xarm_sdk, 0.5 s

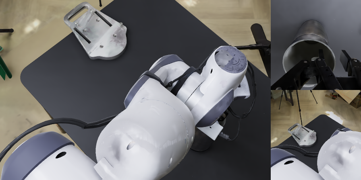R 557 62 211, -1 1 -100, -20 98 1, 36. Camera 199 -67 1169, 25 29 -92, 76 -65 0
arm.set_servo_cartesian([556.6, 61.7, 211.1, 179.3, -0.6, -168.7])
arm.set_gripper_position(349)

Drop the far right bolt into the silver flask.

arm.set_servo_cartesian([557.5, 60.7, 221.9, 179.7, -0.2, -168.6])
arm.set_gripper_position(346)
